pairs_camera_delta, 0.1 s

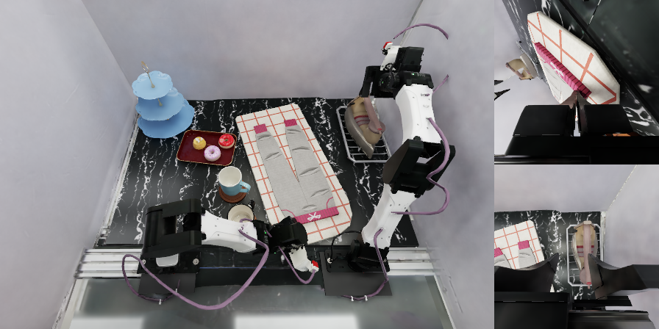R 454 -266 863, 4 -35 94, 100 1 -4, 64. L 165 201 815, 63 6 78, -60 67 44, 0. Camera 850, -3 -51 -86

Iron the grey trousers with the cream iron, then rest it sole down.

R: position x=+42 y=+5 z=+22 rotation rx=+2.4 ry=-0.7 rz=-0.6 grip=-2 | L: position x=-1 y=+4 z=+1 rotation rx=-0.9 ry=-0.4 rz=+0.6
